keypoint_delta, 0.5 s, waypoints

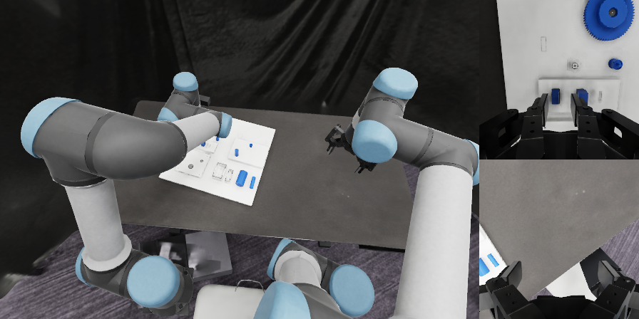R 319 657 404, -1 100 -2, 72 -1 -69, 85. L -156 898 669, 1 100 1, 95 0 -30, 27. Camera 963, 2 85 52, 100 -3 0

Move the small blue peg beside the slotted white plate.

R500500500 L587507517502501497494501500
